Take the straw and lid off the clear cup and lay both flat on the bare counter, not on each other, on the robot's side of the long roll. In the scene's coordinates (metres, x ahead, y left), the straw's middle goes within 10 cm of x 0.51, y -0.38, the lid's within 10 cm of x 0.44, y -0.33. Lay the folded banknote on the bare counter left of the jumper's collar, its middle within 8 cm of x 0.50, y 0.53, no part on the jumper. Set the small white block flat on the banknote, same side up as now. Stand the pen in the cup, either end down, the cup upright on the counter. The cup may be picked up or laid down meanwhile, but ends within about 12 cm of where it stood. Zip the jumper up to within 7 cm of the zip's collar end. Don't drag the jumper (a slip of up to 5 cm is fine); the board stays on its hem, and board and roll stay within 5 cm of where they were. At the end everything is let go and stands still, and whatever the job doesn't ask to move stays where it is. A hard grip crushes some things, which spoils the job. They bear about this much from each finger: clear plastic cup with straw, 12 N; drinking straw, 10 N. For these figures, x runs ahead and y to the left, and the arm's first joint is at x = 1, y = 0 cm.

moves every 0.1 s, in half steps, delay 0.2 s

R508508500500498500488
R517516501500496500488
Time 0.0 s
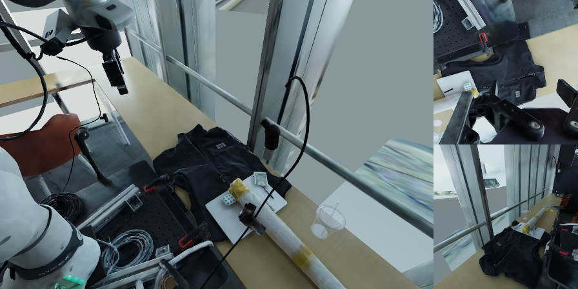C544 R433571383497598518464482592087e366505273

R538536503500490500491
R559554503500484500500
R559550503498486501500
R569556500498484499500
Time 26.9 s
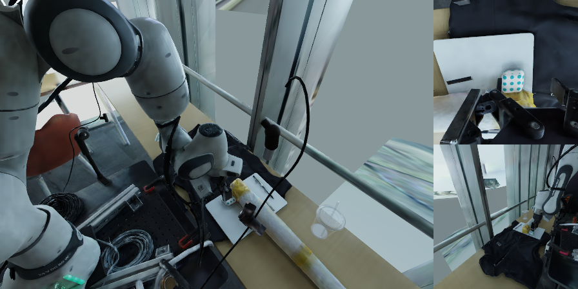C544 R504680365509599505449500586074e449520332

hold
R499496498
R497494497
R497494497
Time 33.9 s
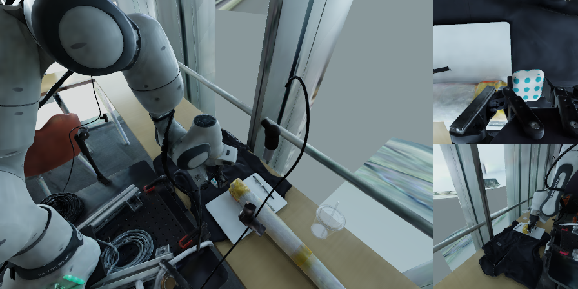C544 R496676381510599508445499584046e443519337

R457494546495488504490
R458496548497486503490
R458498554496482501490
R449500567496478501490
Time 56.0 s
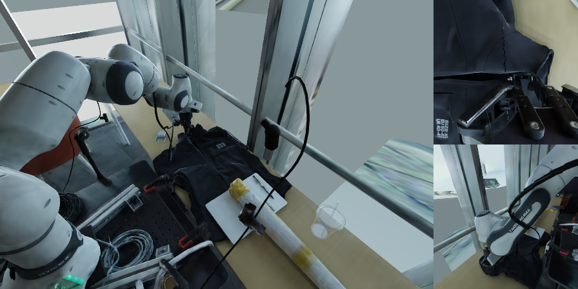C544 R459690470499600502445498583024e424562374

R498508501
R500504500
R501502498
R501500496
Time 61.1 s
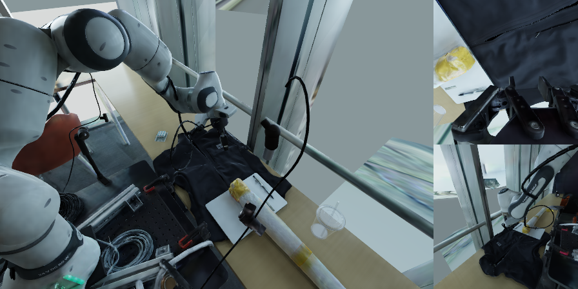C544 R513667417524595481492522597040e429536362

R559474472503500489500
R568472468502502487500
R556476479503498489500
R558478477503500489500
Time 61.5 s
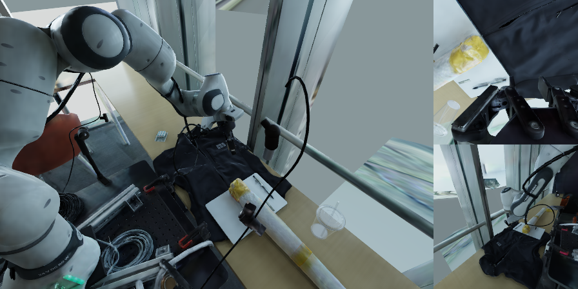C544 R521665409527594477500524597040e430535361

R561478474503500489500
R570478469502502487500
R561480480503498489500
R565482479503498489500
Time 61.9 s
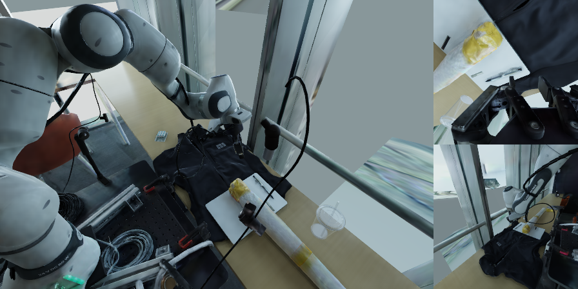C544 R529663400530592474508525597040e432535360

R568484476500498487500
R577484471500500485500
R566488483500498487500
R570490482500498487500
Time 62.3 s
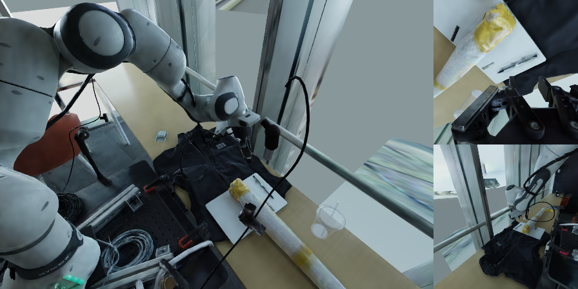C544 R537660392531590471515525596040e434535359

R575490480500498485500
R584488475499500484500
R576490488498496486500
R580490489498496486500
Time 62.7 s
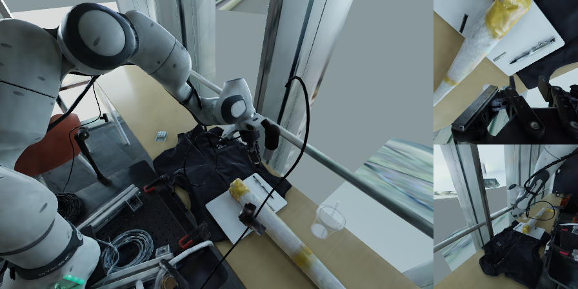C544 R546658382533588467524526594040e437536358

R584488488498496486500
R592488479497500484500
R580490489498496486500
R581490486496498487500
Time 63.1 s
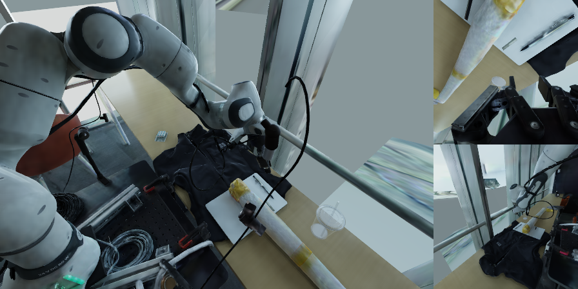C544 R553657375535587464530525592040e439537358

R585490483496498487500
R591488477495500485500
R578490487495496489500
R581490484495498489500
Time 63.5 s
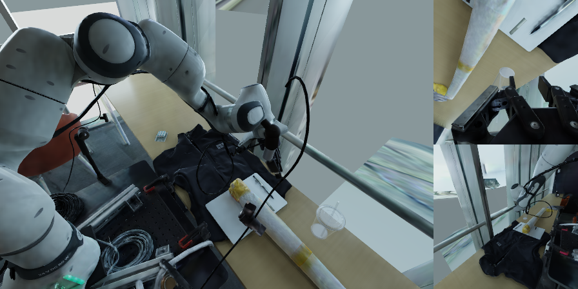C544 R562655368537584461538525589040e443540357

R582488482494498487500
R589486476494502487500
R575490486493498490500
R577490484493500490500
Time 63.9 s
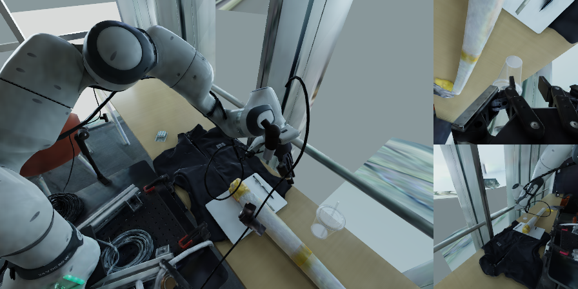C544 R572653358539581457545523586040e447544356

R580490481493500490500
R585488477493502490500
R575492486493498492500
R571494492494498493500
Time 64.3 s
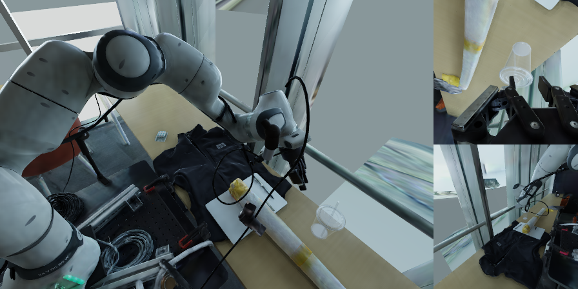C544 R580652352540579454551523583040e451547354

R562496498494496493500
R557496504494496495500
R553496509494494495500
R546498514495494497500
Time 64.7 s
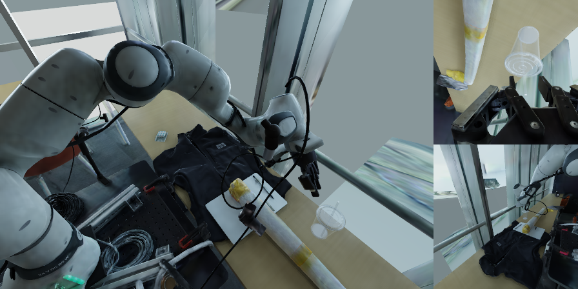C544 R587650345541577450556522580040e455551352

R541500517495492497500
R532502524496490499500
R530502524498490499500
R530502523498490499500
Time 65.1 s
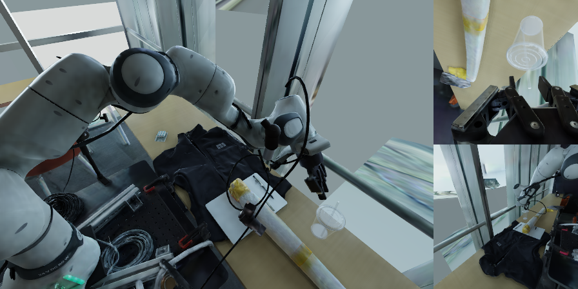C544 R591650342541575449558522578040e457554351

R531500520498492499500
R532500518496492499500
R530502523496490499500
R525504528498490501500
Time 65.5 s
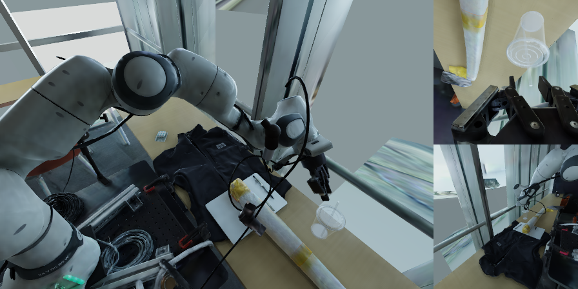C544 R592649341541575448560521577040e458555350

R520504532498488501500
R518504532499488502500
R516504533499488502500
R516504533499488502500
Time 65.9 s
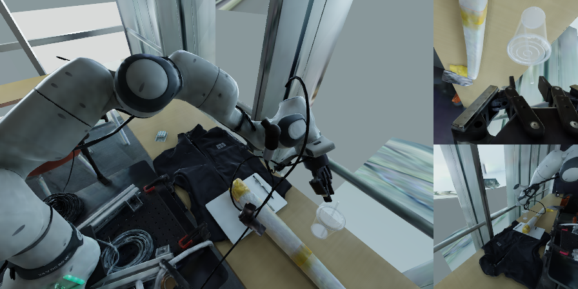C544 R593649340542574447560521577040e459556350

R515506529499488502500
R510506520499492502500
R505504511499494502500
R503502503
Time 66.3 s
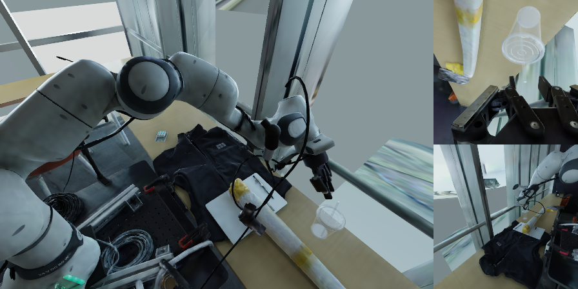C544 R595649344544574448557522579040e459557350

hold
hold
hold
R496500501
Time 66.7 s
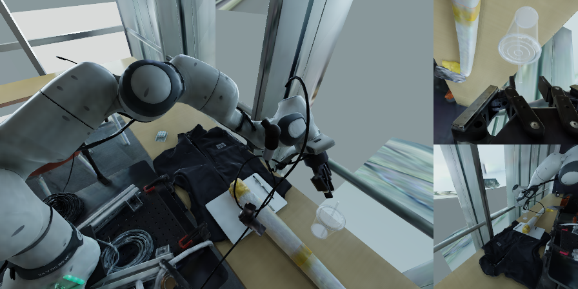C544 R596650344544574449556523580040e460558350

R496500501
R496500501
R496500501
R496500501
R496500501
R499506496
R503514491502502499500
R511528480501504498500
R520542469503504497500
R521538473501504496500
R528540475503502495500
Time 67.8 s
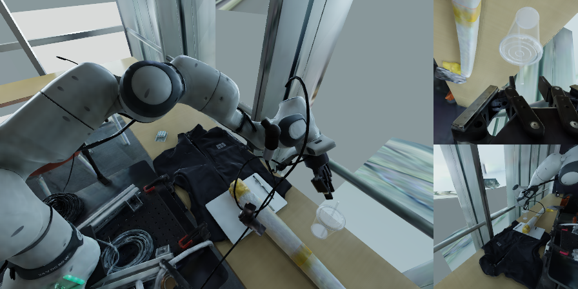C544 R596652342543574448557523579040e460560349

R530536483502502493500
R530532487504500493500
R528530490504500493500
R529526493504500493500
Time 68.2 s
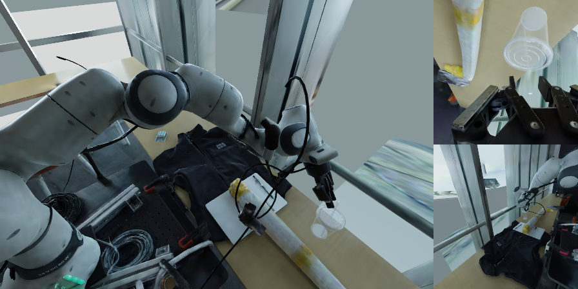C544 R597657337541574447558524578040e463563347

R528524496504498493500
R528522496504498493500
R525518499504498493500
R525518499504498493500
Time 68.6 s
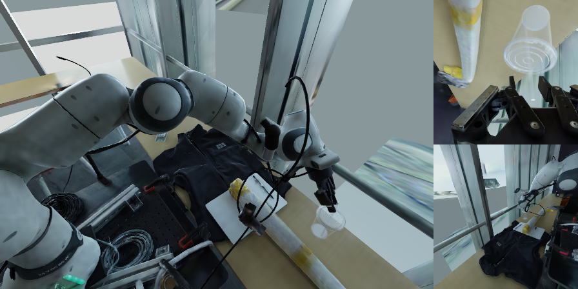C544 R599659336541574447558523578040e464566346

R524520497504498493500
R523518500504498493500
R521516500504498493500
R520512503504498493500
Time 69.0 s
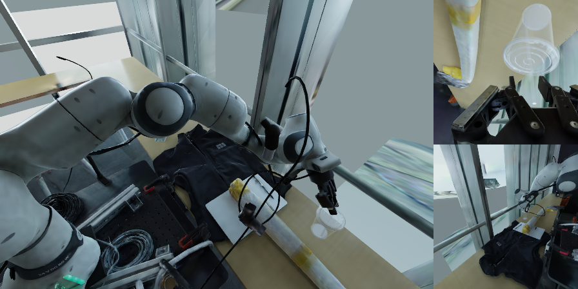C544 R600661334541574447558523578040e465567345

R518508505505498494500
R516508506505498494500
R516508506503498495500
R514508504503498495500
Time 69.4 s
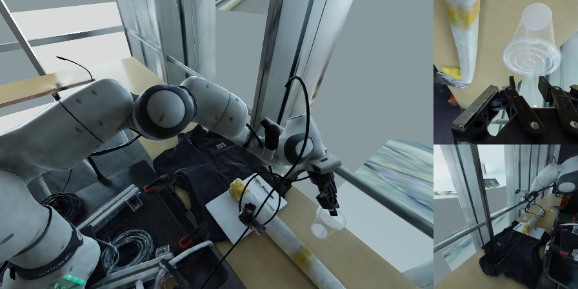C544 R600661334541574447558523578040e466569344

R509506502
R504504501
hold
hold
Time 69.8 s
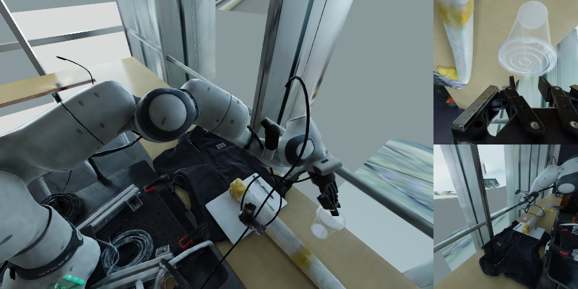C544 R602662335543574449558520579040e466570344

R500496500
hold
hold
hold
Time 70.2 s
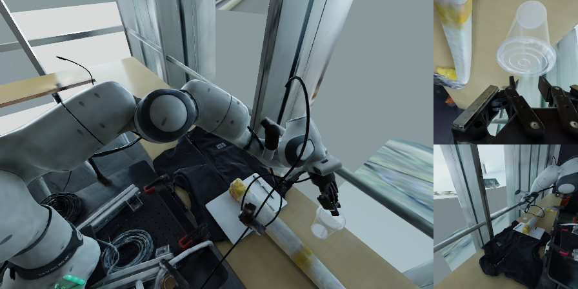C544 R602662335544574449558520579040e466570344

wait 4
R498498499498500501466
R498498499498500501466
R498498499498500501469
R498498499498500501479
R498498499498500501488
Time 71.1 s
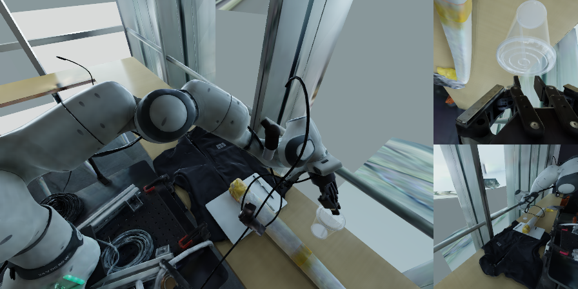C544 R602662335544574449558520579014e466570344

hold
hold
hold
hold
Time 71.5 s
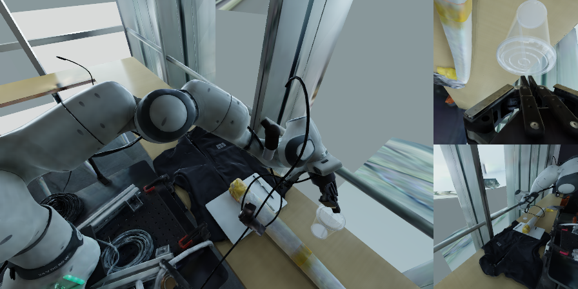C544 R602662335544574449558520579006e466570344

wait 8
R499492502
R501484502
R502464506
R503446510
R504424513
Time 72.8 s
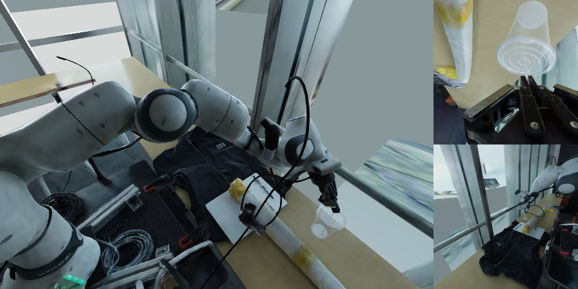C544 R602661336544573448558521579006e466568344

R503410518
R501404518
R499402519
R499404517
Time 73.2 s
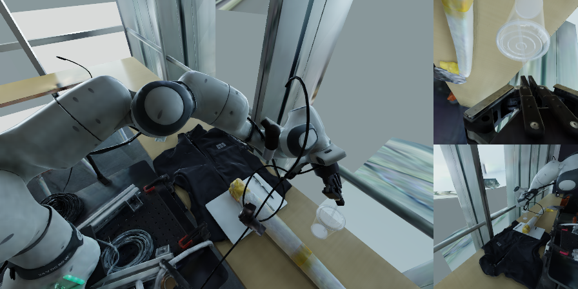C544 R604650338544573448559520578006e465564344

R498406515
R500416515
R500424513
R501442510
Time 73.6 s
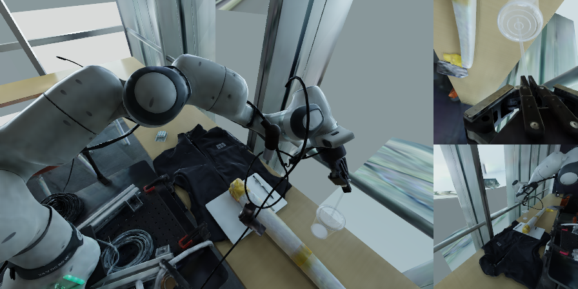C544 R604636341544573448559520578006e464558345

R502458508
R503476503
R504488501
R504494501
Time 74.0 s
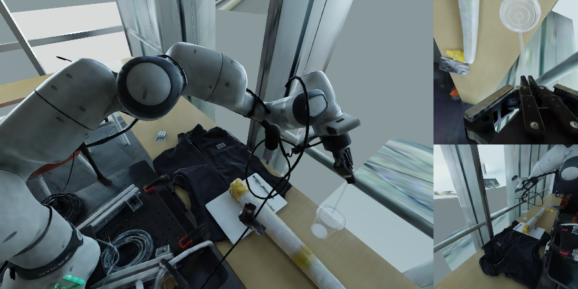C544 R603629342543574448560520578006e463554344

R504496501
R504496501
R505496503
R505496503
R504496501
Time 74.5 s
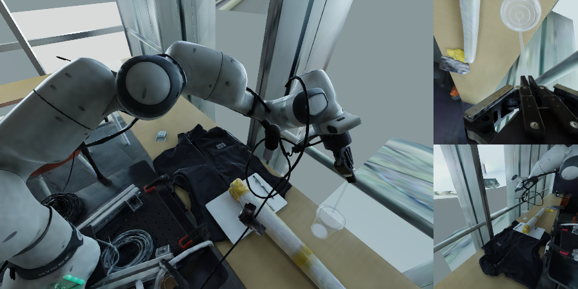C544 R603628342543574448559521578006e463554344

R504498499
hold
hold
hold
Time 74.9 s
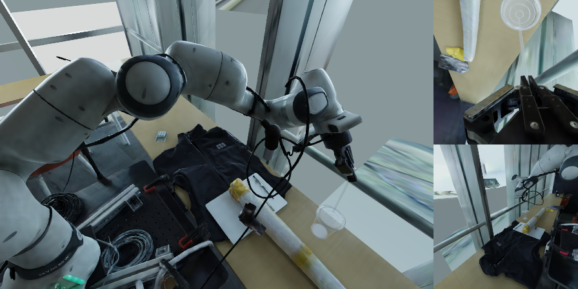C544 R604628342544573448558521579006e463554344

hold
R502502499494488508500
R502502499486476517500
R502502501472452533500
R502502501464434546500
R501504504452414562500
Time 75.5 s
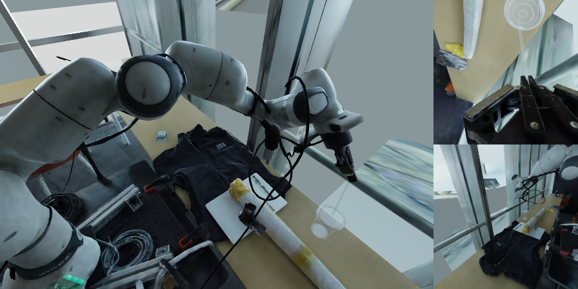C544 R604628342544573447548531582006e463554344

R499500504444400573500
R499496504440392578500
R497494505436386581500
R495494506435384584500
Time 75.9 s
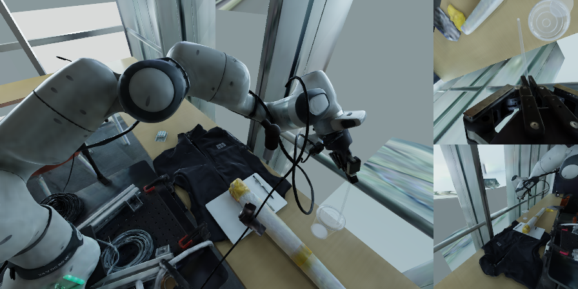C544 R605628342544573447484564575006e465553341

R495496506435384584500
R493498506441396576500
R495498506449408567500
R487506504466436546500
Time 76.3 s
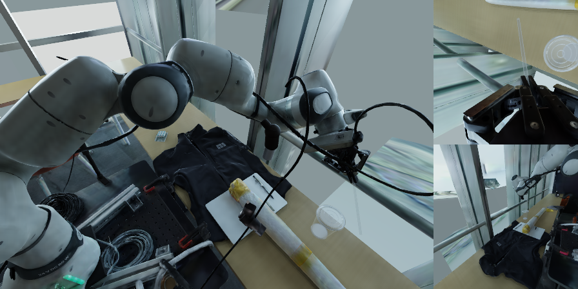C544 R605628342544573447431565532006e466552338

R479514500479462529500
R457532490485476519500
R438550481488480516500
R442544486493484512500
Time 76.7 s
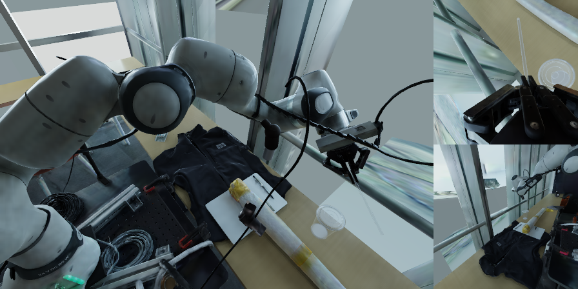C544 R604629341543572446415552501006e466550336

R433550486493482512500
R425550485493480512500
R417556479491478513500
R409562475489478514500
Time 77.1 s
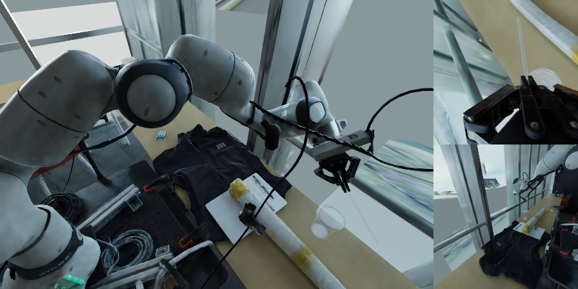C544 R597637337542571444411545490006e464546338

R406562471489478514500
R406560471489478514500
R406560471489478514500
R406558471491478513500
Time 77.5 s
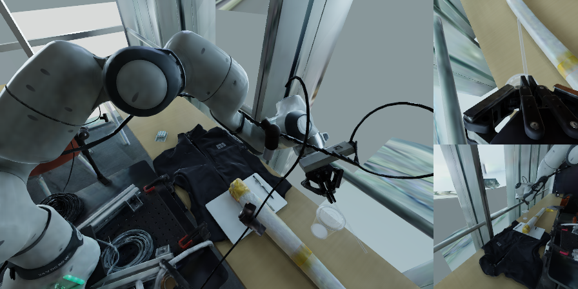C544 R586647332543569442410536477006e461542339

R406558471491480511500
R406558471493480511500
R406558471493480511500
R407558473493480511500
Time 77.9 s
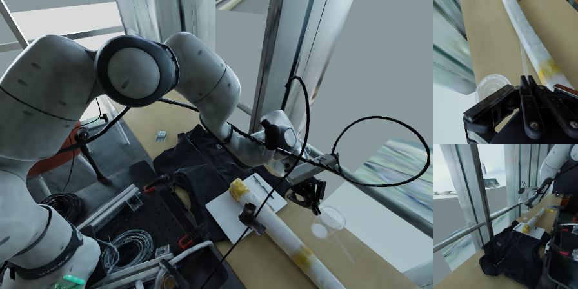C544 R576657327544567440410527465006e459540341

R408558471493482512500
R409558473493482512500
R412558472493482512500
R421560465495482510500
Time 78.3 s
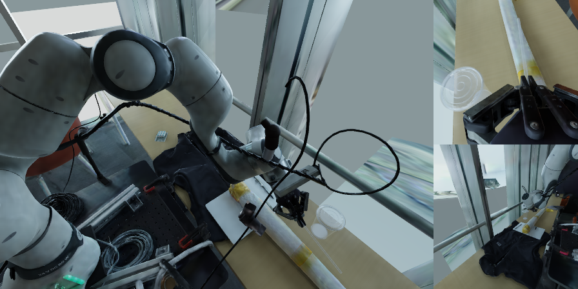C544 R565666321544565439413516454006e456540344

R427564459495482510500
R439562457496486507500
R451566448496488507500
R462566440497488505500
